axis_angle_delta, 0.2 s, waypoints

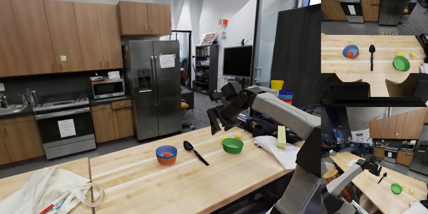R 337 -9 213, 73 -3 -68, -3 -100 1, 74. Camera -213 547 572, 87 -41 -29, -44 -90 -6

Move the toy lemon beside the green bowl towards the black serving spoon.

position: 0.9 -1.4 -0.9; rotation: 0.27 0.38 -0.89 0.9
